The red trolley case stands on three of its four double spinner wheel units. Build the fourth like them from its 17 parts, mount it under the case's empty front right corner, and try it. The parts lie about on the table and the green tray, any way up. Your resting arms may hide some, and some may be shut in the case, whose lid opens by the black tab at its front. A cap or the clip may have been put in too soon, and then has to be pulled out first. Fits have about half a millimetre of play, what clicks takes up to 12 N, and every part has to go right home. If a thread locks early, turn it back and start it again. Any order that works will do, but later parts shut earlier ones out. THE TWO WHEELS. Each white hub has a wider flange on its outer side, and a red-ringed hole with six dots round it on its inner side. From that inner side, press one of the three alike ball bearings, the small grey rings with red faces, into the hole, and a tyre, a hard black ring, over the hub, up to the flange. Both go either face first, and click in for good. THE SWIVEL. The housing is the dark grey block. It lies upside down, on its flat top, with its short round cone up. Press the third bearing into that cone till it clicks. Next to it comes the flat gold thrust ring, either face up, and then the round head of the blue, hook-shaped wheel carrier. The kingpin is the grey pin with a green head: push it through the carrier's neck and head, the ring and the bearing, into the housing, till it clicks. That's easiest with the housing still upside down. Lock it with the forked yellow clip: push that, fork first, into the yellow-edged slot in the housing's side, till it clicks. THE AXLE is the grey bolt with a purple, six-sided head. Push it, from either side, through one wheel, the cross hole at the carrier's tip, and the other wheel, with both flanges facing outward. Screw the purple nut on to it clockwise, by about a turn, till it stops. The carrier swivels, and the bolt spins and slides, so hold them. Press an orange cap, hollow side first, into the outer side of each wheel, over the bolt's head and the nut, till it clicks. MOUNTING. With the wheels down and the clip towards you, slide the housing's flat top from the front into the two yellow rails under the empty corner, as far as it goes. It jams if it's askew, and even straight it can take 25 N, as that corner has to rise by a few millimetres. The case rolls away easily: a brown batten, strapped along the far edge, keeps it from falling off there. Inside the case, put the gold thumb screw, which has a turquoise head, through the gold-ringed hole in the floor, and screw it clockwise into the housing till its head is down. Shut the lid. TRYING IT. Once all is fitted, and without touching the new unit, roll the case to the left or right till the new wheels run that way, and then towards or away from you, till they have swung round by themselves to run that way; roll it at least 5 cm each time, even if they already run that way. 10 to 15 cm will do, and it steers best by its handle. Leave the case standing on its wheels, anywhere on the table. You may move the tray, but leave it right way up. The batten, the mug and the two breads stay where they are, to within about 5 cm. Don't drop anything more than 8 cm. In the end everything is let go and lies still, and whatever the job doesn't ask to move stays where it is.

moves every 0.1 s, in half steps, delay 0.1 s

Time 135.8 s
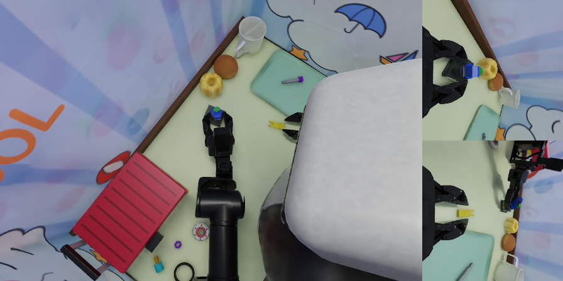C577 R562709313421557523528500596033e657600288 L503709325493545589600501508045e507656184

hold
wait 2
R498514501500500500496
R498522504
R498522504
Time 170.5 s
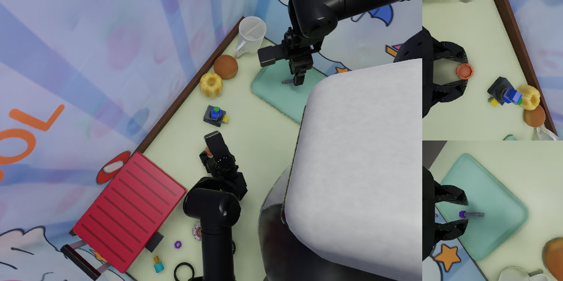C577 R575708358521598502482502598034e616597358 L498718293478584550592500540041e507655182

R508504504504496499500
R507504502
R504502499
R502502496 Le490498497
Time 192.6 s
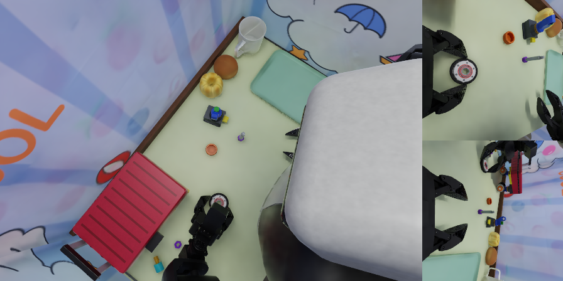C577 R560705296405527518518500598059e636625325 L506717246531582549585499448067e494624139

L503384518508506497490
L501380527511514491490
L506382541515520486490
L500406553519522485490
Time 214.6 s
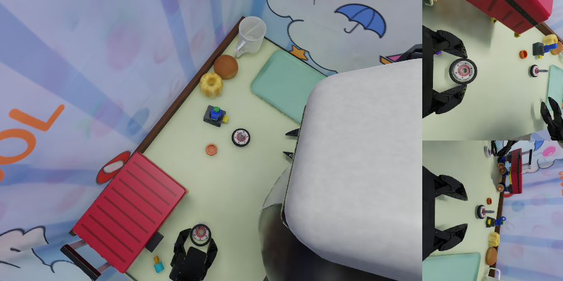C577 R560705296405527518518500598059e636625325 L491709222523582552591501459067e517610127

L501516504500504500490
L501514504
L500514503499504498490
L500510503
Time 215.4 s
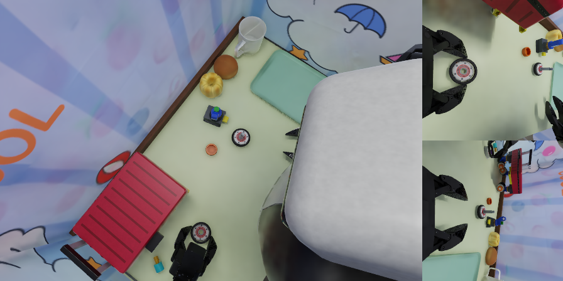C577 R560705296405527518518500598059e636625325 L491713223525582551590500457067e514612128

hold
hold
hold
L500500500
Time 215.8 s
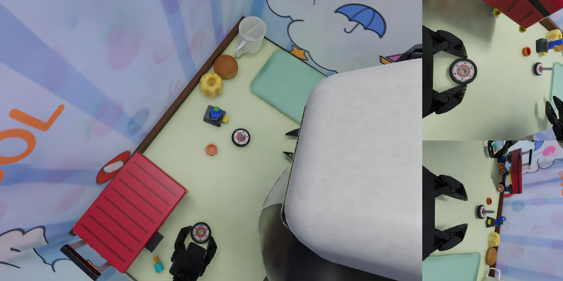C577 R560705296405527518518500598059e636625325 L491713223525582551590500457067e514612128

L498502501
L498504501
L498504501
hold
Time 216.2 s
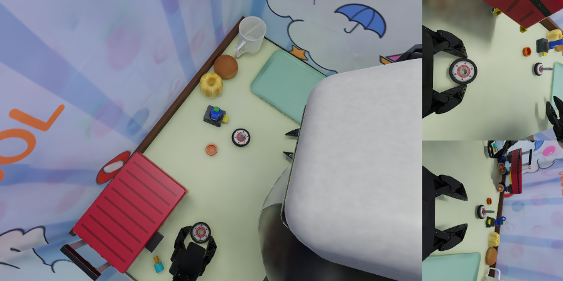C577 R560705296405527518518500598059e636625325 L491713223525582551590500457067e514613128

hold
hold
hold
hold
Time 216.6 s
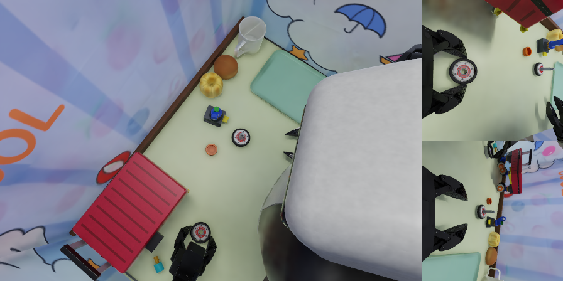C577 R560705296405527518518500598059e636625325 L491714223525582551590500457067e514613128

hold
L503500500
hold
L503502500
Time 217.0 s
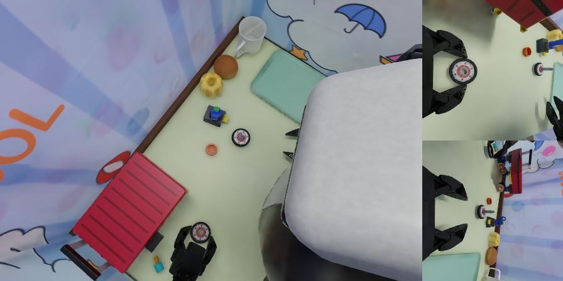C577 R560705296405527518518500598059e636625325 L491714223525582551590500457067e514613128

L502504499
L500504500
L497504500
L498504501
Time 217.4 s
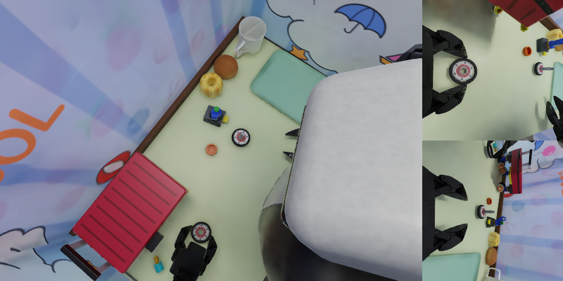C577 R560705296405527518518500598059e636625325 L492714223525582551590500457067e514613128

L500506500
hold
hold
hold
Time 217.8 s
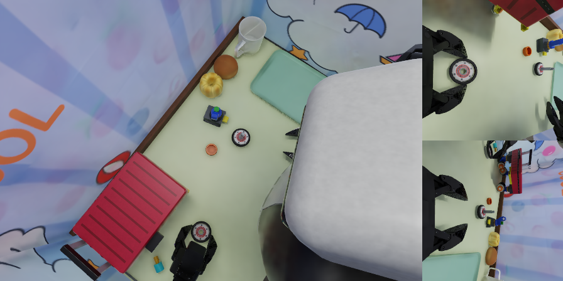C577 R560705296405527518518500598059e636625325 L492714224525582552590500457067e513613128

hold
hold
hold
hold
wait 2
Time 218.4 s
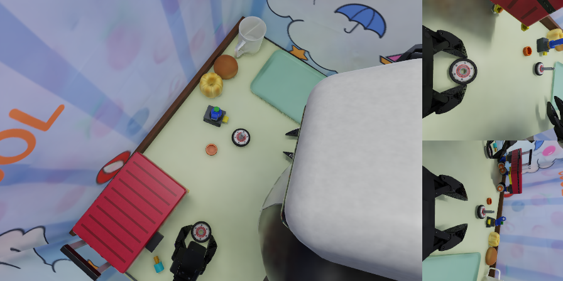C577 R560705296405527518518500598059e636625325 L492715223525582551590500456067e513613128

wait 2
L499494498
L496488498
L498488501
L501492504
L502496503
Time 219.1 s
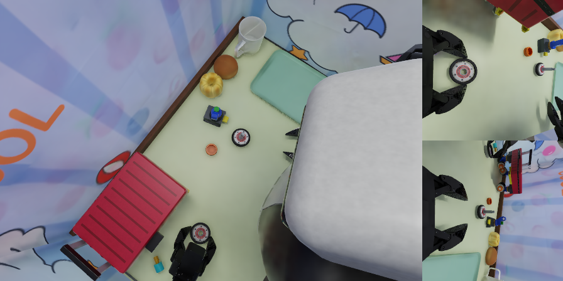C577 R560705296405527518518500598059e636625325 L491714223524583551590500457067e514613128

L501498504
L501498504
L502500506
L502500506
L501500504
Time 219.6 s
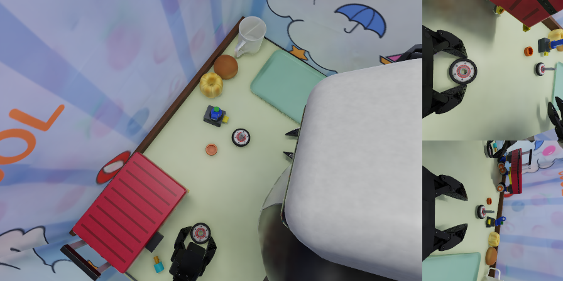C577 R560705296405527518518500598059e636625325 L491715223525583551590500457067e514613128

L501500504
L501500504
L501500504
hold
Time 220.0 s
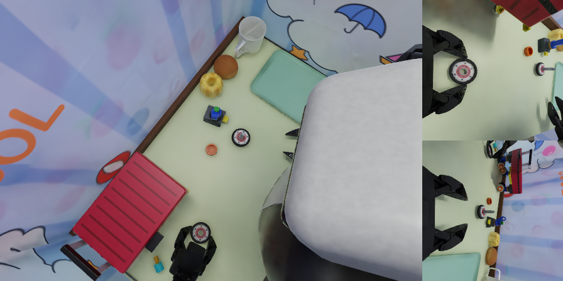C577 R560705296405527518518500598059e636625325 L491715223525582551590500457067e513613128

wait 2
L501500502
L502502499
L502504499
L502506499
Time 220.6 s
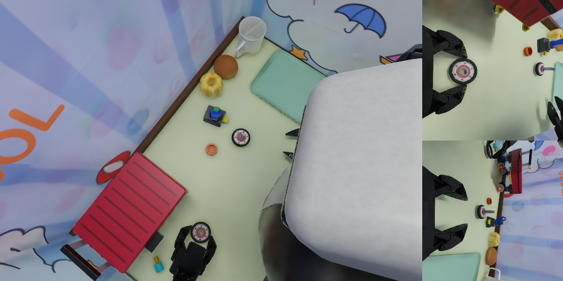C577 R560705296405527518518500598059e636625325 L491715223525582551590500456067e513613128

L500510500
L500512500
L500510500
L500510500
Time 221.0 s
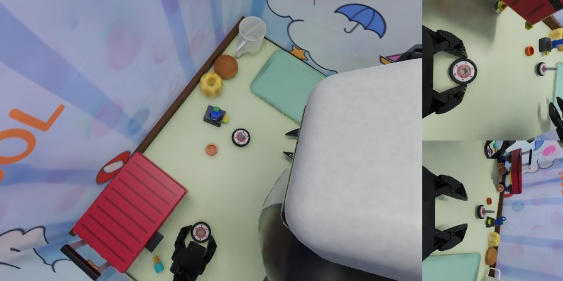C577 R560705296405527518518500598059e636625325 L491717223525582551590500457067e513614129

L500508500
L500508500
L500504500
L499504498
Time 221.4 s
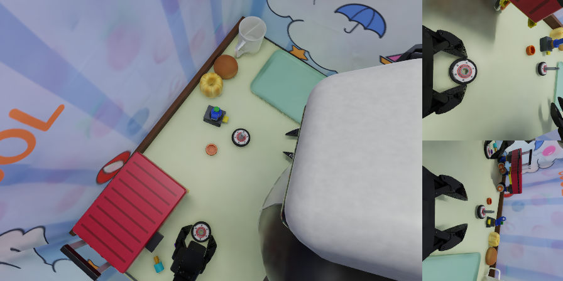C577 R560705296405527518518500598059e636625325 L491718223525582551590500456067e513615129

hold
hold
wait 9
R480494490490496487528 L499476498
R461488482482492476528 L500448500
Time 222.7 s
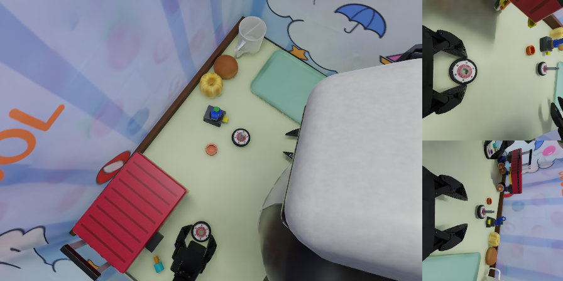C577 R559706295407532516517501598064e635622328 L491718222525583551590500457067e514614129

R450474478475490474522 L502434516507506515490
R449474476475490474508 L502438526512512529490
R447472477476490475500 L510456530513514533490
R447472477476488475500 L510472530514514535490
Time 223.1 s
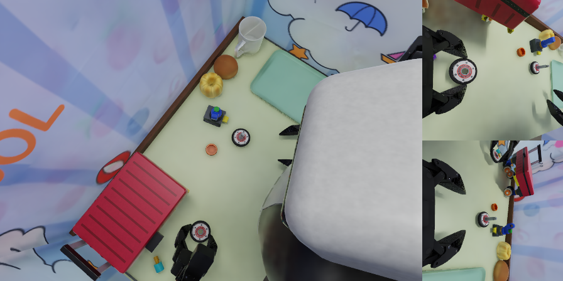C577 R549703291415552502512515598087e633611339 L490707226513583554585518451067e517608126

R447472477476488475500 L515480529513514533490
R447472480476490475500 L516484528512512531490
R443470481477490477500 L517482532513512533490
R441470482479490476500 L517484532513514533490
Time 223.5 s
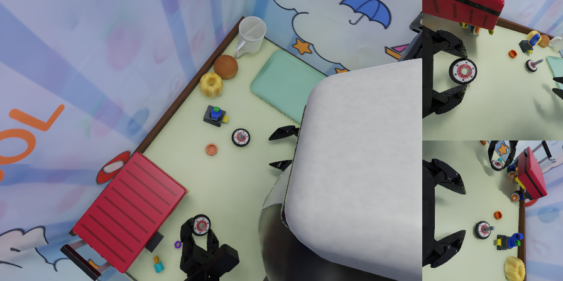C577 R541700286428568485509530595087e629603348 L491704232497580561572544446067e520605125

R439470483479490476500 L517484532512514531490
R437468483479490479500 L516484531512514531490
R436468486479490479500 L514484532513514533490
R433470485479488479500 L515486529513514533490
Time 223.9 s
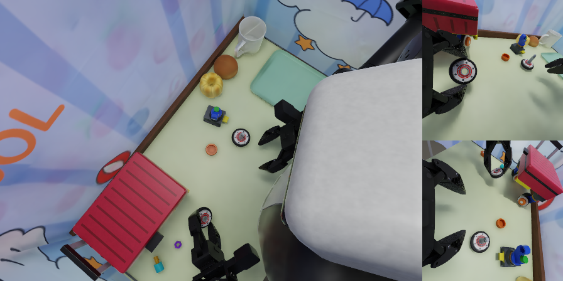C577 R534697281444577470510542590087e624603351 L492701237485573567555562444067e522605125

R430470488480488480500 L512486529513512533490
R431472492481490479500 L512486529513512533490
R433474491480492477500 L510486530512512531490
R433476491480492477500e416578492 L509488528512512531490
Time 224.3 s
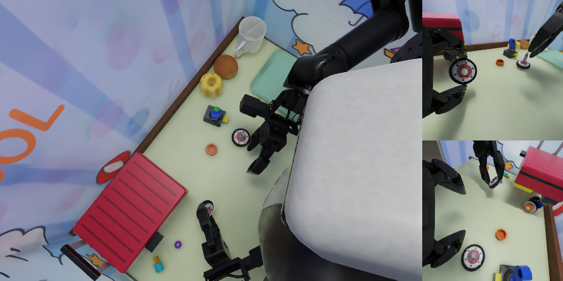C577 R523692275465579451513556582087e611615352 L495697244474560576528580446067e527608126

R434478490480490477500e404570490 L508486530513512533490
R435478487479492476500 L509488528511512534490
R439480489479492476500 L508488530511512534490
R443482485478490474500 L505488529511512534490
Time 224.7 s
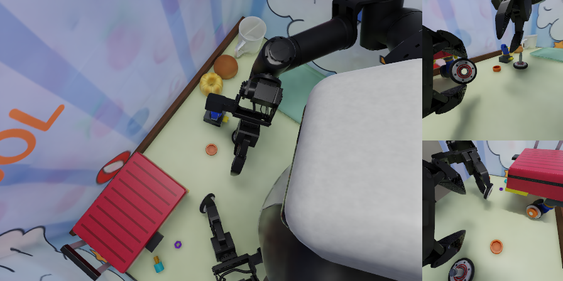C577 R512688271484575436519566573087e590627351 L496694250469546583501588452067e531612129

R443484485479490473500 L505486529511512534490
R445484484479490473500 L505486529513512533490
R451486485481490475500 L505488526512512531490
R457490490486492478500 L503492523509510528490
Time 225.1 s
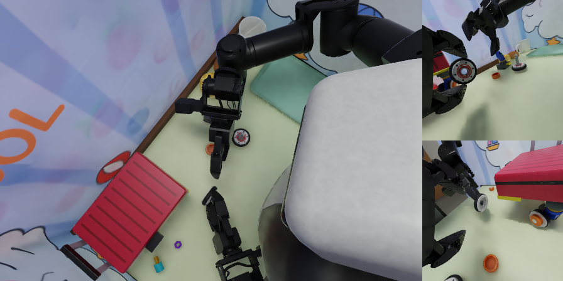C577 R503683267503564424527573563087e569629348 L497692255467530590474588461067e535618132

R465494494489494483500 L502492519509506521490
R482500499496498491500 L500490520510506523490
R494504502 L500490520508508524490
L501492517506508521490
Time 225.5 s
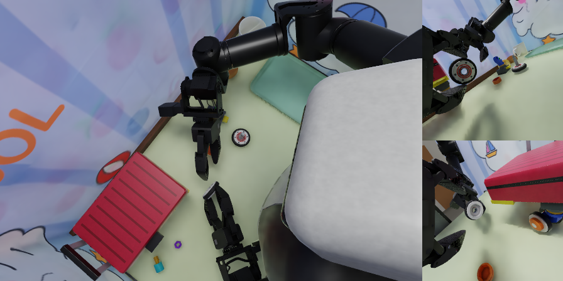C577 R499683266510560421531574560087e558628345 L498690259469521593459585467067e536622135

L499494511504504512490
L499494508504502509490
L500492510504504512490
Re495488506 L500494513505504514490
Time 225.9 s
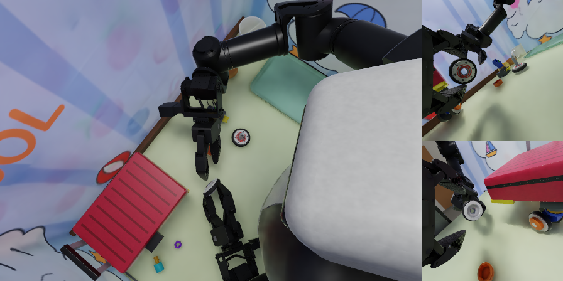C577 R499683266510560421531574560087e558628345 L499689261471515594450582472067e537625137

Re493488508 L499494511505504514490
L499494511505504514490
L497494510503502510490
L498496507
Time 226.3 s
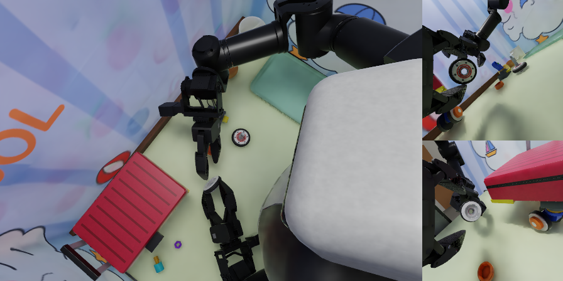C577 R499683266510561421531574560087e558627346 L499688263473509596441577476067e537627139

L497496502
L497498500
hold
hold
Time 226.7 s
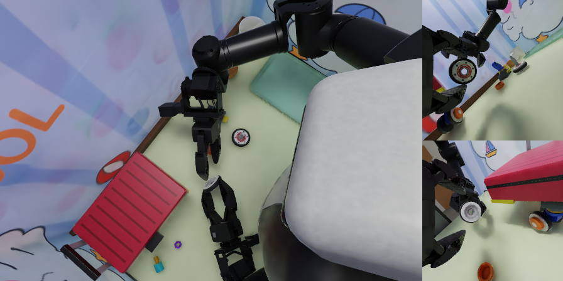C577 R499683266510560421531574560087e557627346 L499688263473509596440577476067e537628139

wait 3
R500510487
R500516477
R502512476498500501500
R501510479
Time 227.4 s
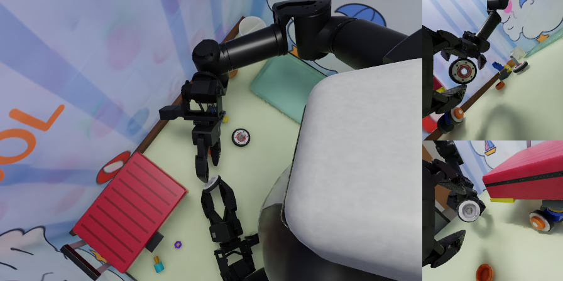C577 R499685264509561421531573560087e557628345 L499688263472509596440576476067e537628140

R501510482
R501508482
R500506487
R500506490
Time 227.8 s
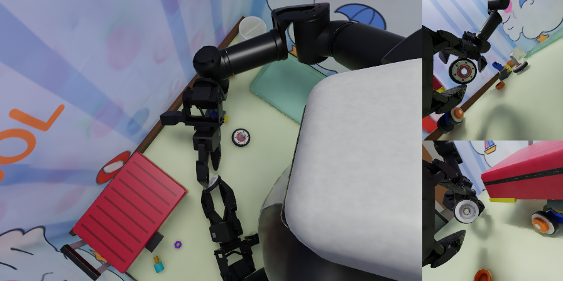C577 R499687261509561421531574560087e558630343 L499688263472509596440577476067e537628140

R500506490
R500506487
R500506487
R501504492
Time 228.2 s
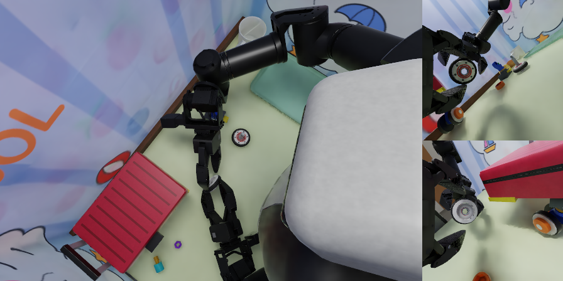C577 R499689259509561421531574560087e558631342 L499688263472509596440577476067e537628140

R501500494500500500464
R500500497500500500464
R500498497500500500470
R502500499500500500485
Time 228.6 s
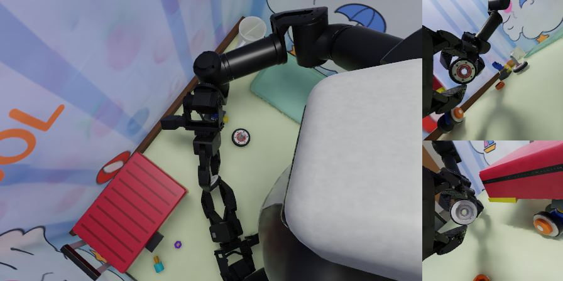C577 R499689258509561421531574560067e558631342 L499688263472509596440577476067e538628140

R502500499500500500485
R502500499500500500485
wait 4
L501500502500500500520
L501500502500500500520
L500500500500500500517
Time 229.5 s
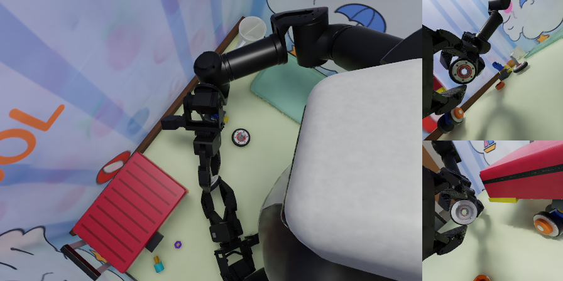C577 R499689258509561421531574560067e558631342 L499687263472508596440577476078e538628140

L500502500500500500508
hold
hold
hold
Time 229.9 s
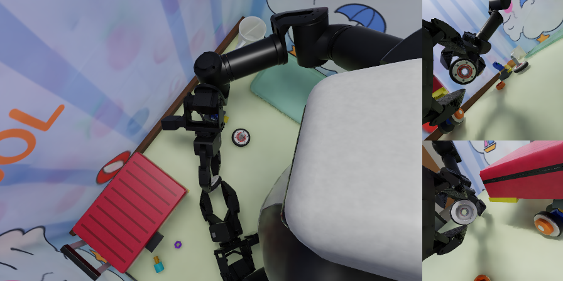C577 R499689258509561421531574560067e558631342 L499688263472508596440577476086e538627139

hold
R495494516500500503490 L512500473
R490488530500498507490 L523500445
R484486542502500509490 L528506425
R486488528 L518506448
R511486534501500514490 L511508471502502486500
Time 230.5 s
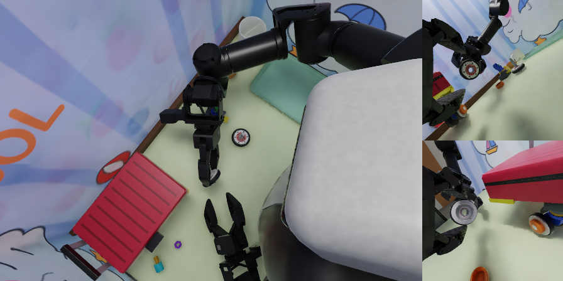C577 R498686264507562422527575561067e560629345 L503687253472508596440577476086e538622136

R535480546501496524490 L505504484509500476500
R539482548500498523490 L506502488509502478500
R538480544501498524490 L506502495507502477469
R544478547501498527490e582482531 L504504502509502473469
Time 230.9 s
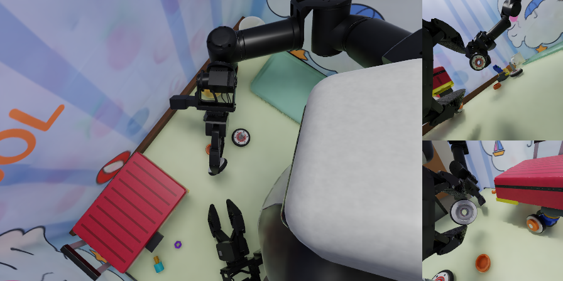C577 R504684272500563422514577562067e569628349 L504688250474507596452586481084e537621134

R538478546501498524490e575476528 L504500505510500477474
R539480548501496524490 L501500504510500477489
R542478546501496527490 L501504504511502474500
R540482545501498524490 L499504506509502478500
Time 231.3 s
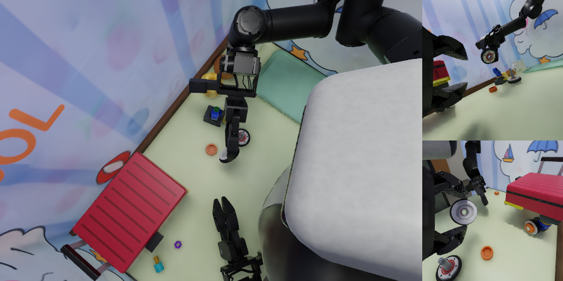C577 R512680281490562422498578563067e585624353 L505688251475504597469594488055e535621134

R543484543504498525490e593448519 L499504506507502477500
R550486545506500528490e607424521 L502502506509502473500
R553490543507498522490 L501500504510500477500
R559500531510500520490 L502502506510500477500
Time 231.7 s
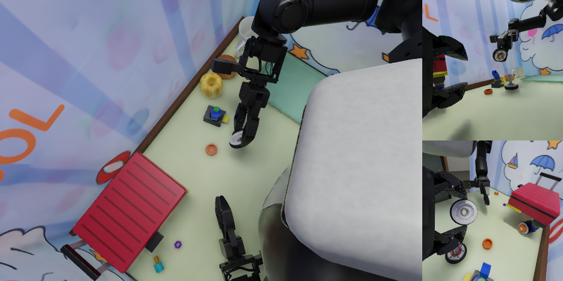C577 R520676291479562424483574565067e604613356 L504689252476502597486599494055e532622134

R561506534514504525490 L500506507511502471500
R563508523512502516490 L499504506509502478500
R569518515514504512490 L498504504507502477500
R567520519519508518490 L502504506511500469500
